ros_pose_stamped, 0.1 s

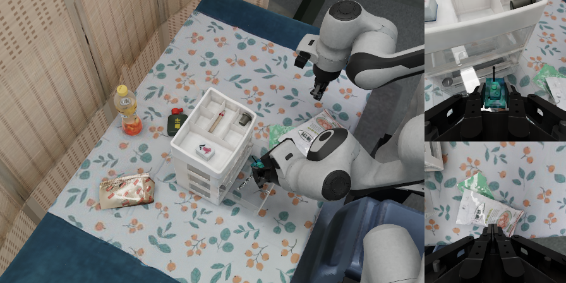R 297 -242 214, 0 0 -100, -13 -99 0, 1. L 373 11 155, 57 -32 -76, -47 -88 3, 28. Camera 264 610 1327, 20 -46 -87, -92 -39 0
right_pose: {position: {x: 0.2974, y: -0.2423, z: 0.2144}, orientation: {x: 0.998, y: -0.063, z: -0.001, w: 0.001}}
right_gripper: {position: 0.0015}
left_pose: {position: {x: 0.3730, y: 0.0106, z: 0.1549}, orientation: {x: 0.910, y: -0.221, z: 0.336, w: 0.097}}
left_gripper: {position: 0.0283}

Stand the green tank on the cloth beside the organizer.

right_pose: {position: {x: 0.2973, y: -0.2424, z: 0.2145}, orientation: {x: 0.998, y: -0.063, z: -0.001, w: 0.001}}
right_gripper: {position: 0.0002}
left_pose: {position: {x: 0.3684, y: 0.0145, z: 0.1739}, orientation: {x: 0.895, y: -0.225, z: 0.374, w: 0.091}}
left_gripper: {position: 0.0001}
